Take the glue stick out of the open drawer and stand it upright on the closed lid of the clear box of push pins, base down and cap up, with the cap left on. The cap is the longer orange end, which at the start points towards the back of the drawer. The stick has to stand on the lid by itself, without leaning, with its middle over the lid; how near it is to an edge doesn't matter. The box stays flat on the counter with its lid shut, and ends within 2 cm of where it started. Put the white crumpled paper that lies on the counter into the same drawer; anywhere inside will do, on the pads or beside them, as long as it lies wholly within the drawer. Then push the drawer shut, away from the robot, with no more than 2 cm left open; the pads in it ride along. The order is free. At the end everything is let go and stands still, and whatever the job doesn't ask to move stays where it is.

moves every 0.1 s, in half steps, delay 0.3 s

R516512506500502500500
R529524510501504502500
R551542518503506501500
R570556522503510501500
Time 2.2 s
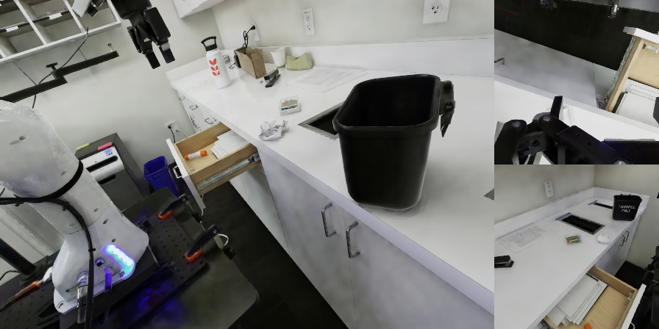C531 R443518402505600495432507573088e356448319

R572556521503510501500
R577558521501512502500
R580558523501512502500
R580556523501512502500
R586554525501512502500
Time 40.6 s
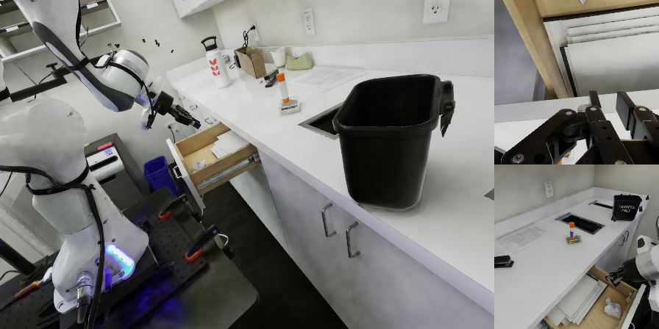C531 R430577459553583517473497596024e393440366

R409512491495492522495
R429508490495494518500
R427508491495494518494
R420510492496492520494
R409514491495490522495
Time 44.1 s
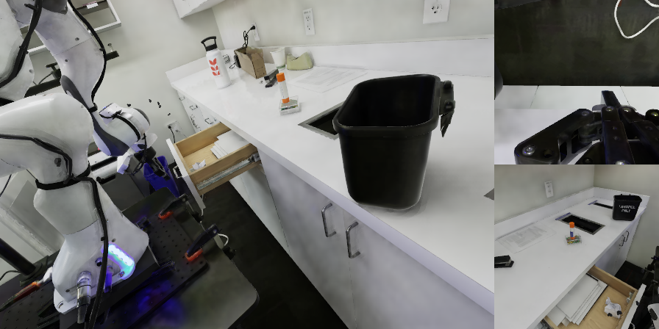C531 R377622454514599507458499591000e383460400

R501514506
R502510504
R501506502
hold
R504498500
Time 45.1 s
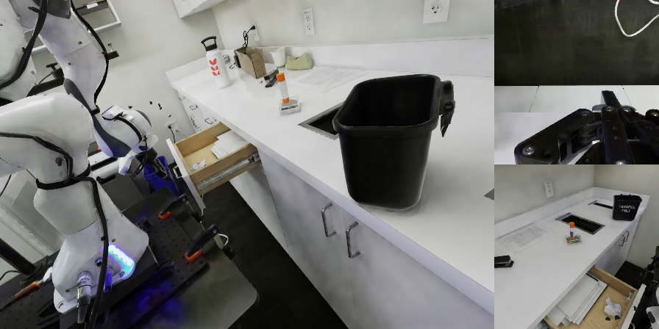C531 R377625455515599507459500591000e383462402

R499496498
R499496498
R499496498
R515496504
R529496510
R544496518
R552496524
R566498530501496497500
R576498537504496494500
R590500543505496491500
R605502551506496488500
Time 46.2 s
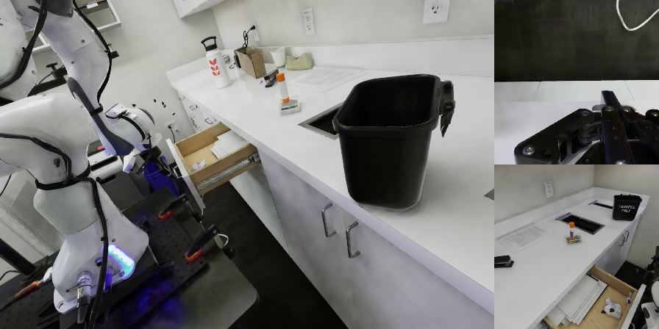C531 R382624457516598507460500592000e384462403

R594504548506496488500
R597504549506496488500
R598506551506494488500
R578508542505494491500
R583508547506494488500
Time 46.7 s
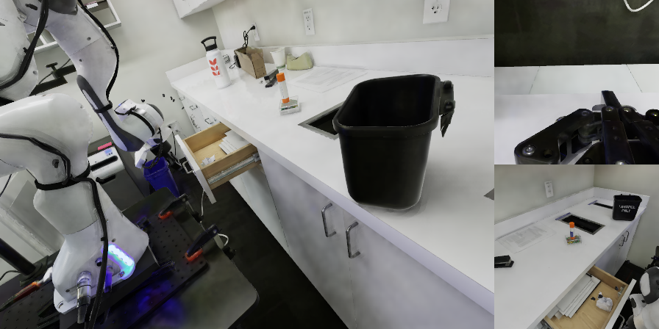C531 R394623462521597509461500592000e386463403

R588508549506494488500
R575510544505494491500
R583510547506494490500
R591508550506494488500
R579508544506492490500
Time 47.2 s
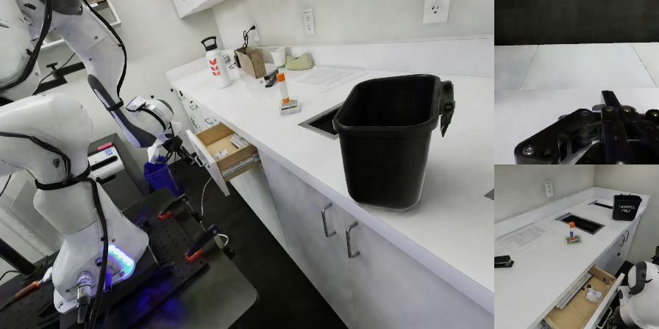C531 R408623468528595511461500592000e388465405

R585508548506494490500
R593508550506494490500
R577510545507494492500
R585510548506494490500
R591508550506494490500
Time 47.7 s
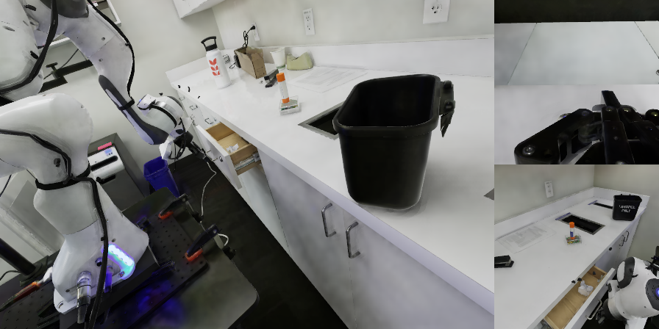C531 R420623474534593514461501592000e388469408

R579508544506494490500
R579508544507494492500
R574508542505494493500
R568508540505496493500
R560510537505496493500
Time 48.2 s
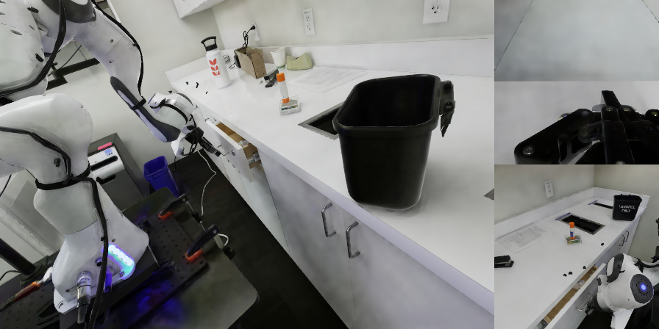C531 R433623479539590516461501592000e389473411

R548510530505494496500
R542510526505494497500
R536510525504494498500
R534510524504496500500
R533508522
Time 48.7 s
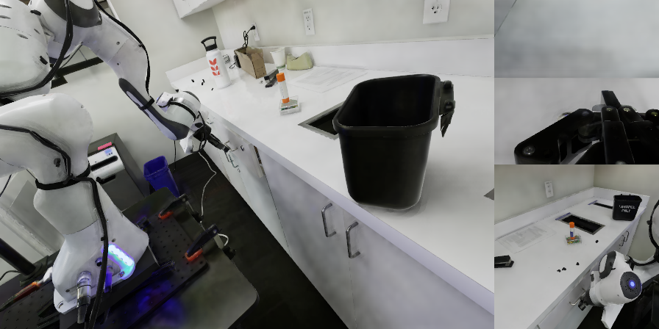C531 R441623483544588517461501592000e390476413

R533508522504496500500
R534508524504496498500
R533508522504496498500
R527508520504494500500
R522508518503494501500
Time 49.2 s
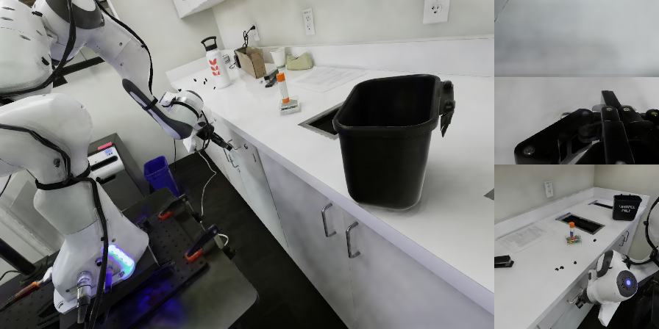C531 R445623485545587518461501592000e391478414

R519508515503494501500
R516508515
R516508515
R515508513
R514508511
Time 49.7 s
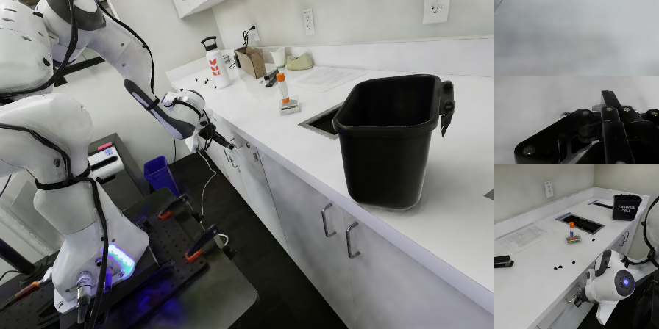C531 R447623486546587519460501592000e391479415

R512504507
R512500506
R509498505
R509496505
R509496505
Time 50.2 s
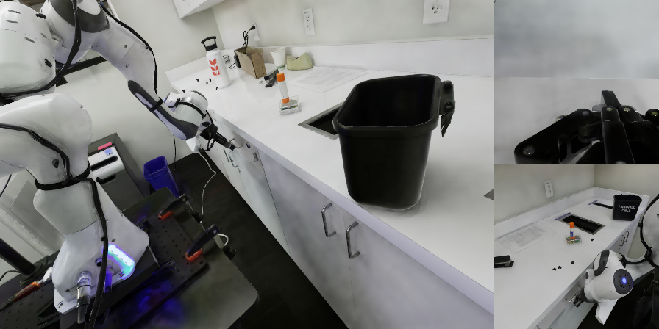C531 R448625487545587521458500591000e392480416

R509496505
R509496505
R509496505
R509496505
R509496505
R508496503
R508496503
R493486495
R476478487
R448454474
R420432463
R406398452500502500540
R402376439498504501540
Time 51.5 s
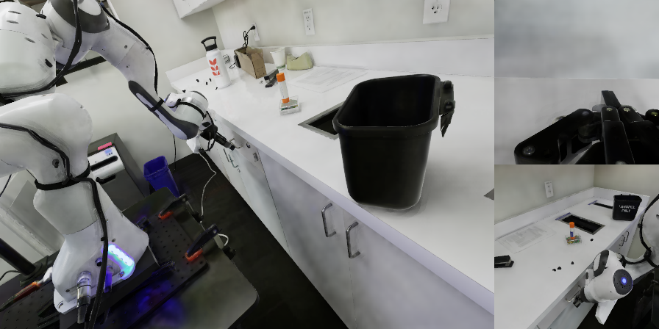C531 R448625487545587521458500591000e392481416

R423402433495504503540
R434402428493504503540
R440406427490502503540
R444416429488502503540
R442426435488502503540
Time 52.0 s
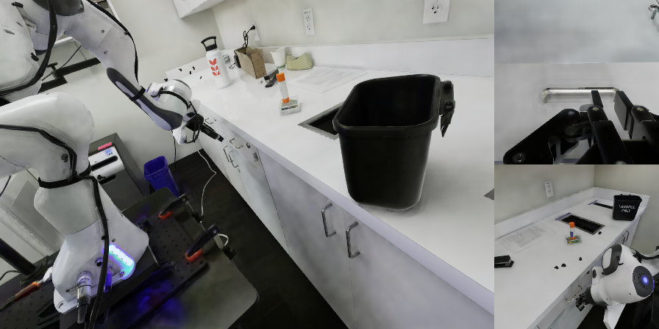C531 R438608488546585525458496591025e386468407

R446454439489500505540
R454480442489500505532
R460500444488500503524
R464508449488500503515
R464510453488500503506
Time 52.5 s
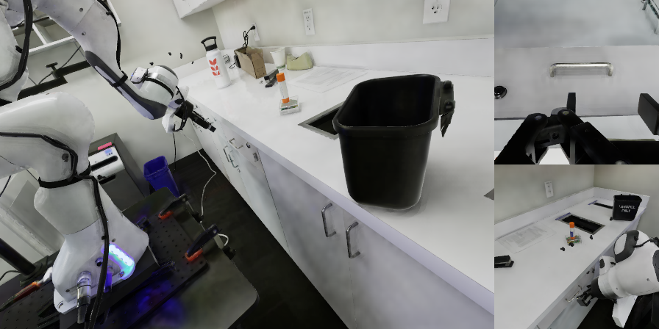C531 R434594486547585525459496591069e387456396

R466508457488500503500
R468506462490500503500
R480502472495500503500
R490498485
R499498494
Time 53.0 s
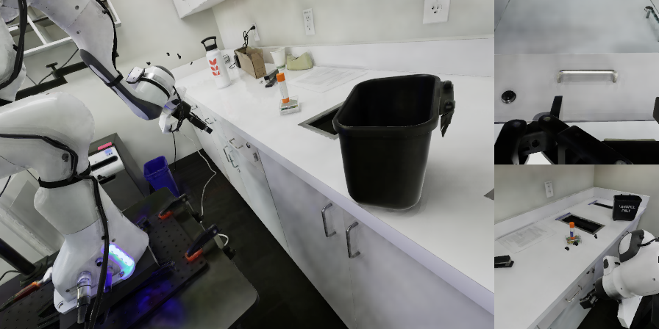C531 R432594482546586523459498591088e387455394

hold
R504500505
R504502505
R504502505
R504502505
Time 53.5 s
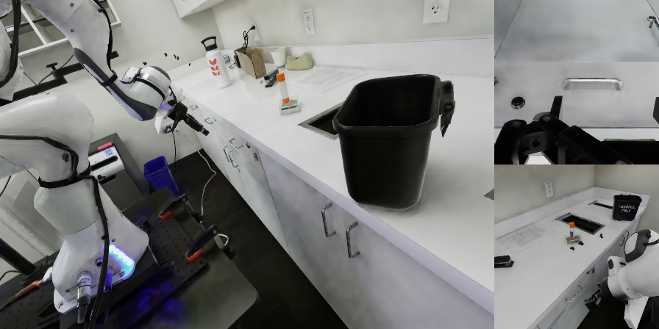C531 R429594478545587521459500591088e387453392

R504502505
R504502505
R504502505
R503502505
R503504505
R501504506
R500504504
R500504504
R500504504
R499504503
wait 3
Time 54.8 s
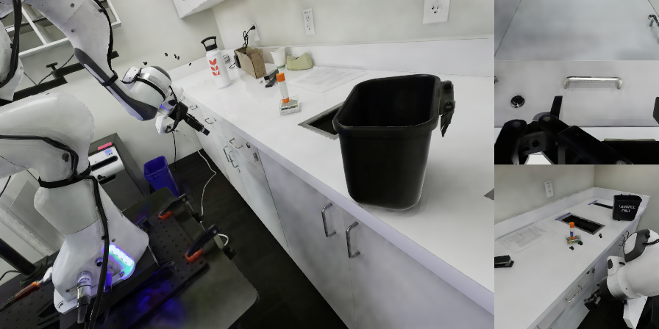C531 R430594479545587521459500591088e387453392

hold
hold
hold
hold
hold
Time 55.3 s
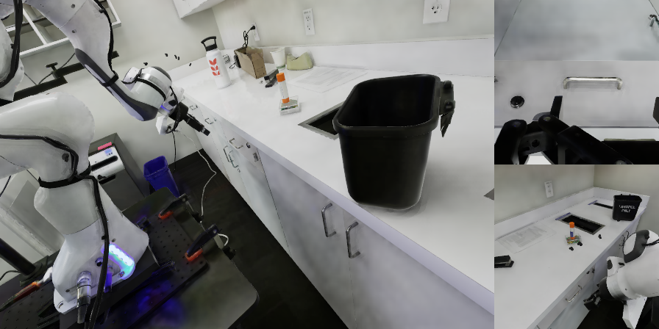C531 R430594479545587520459500591088e387453392

done
